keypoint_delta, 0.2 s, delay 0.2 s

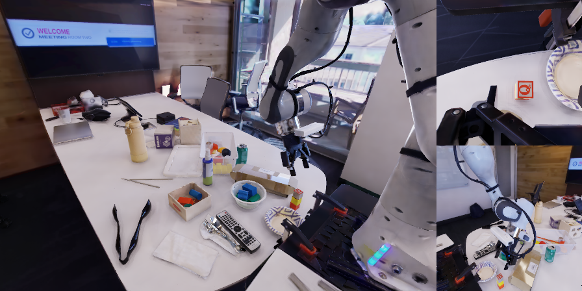R 339 476 703, 30 86 -40, -79 0 -61, 88. Camera 657, 1 46 89, 100 -2 0

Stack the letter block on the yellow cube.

R500495499505499503498501498
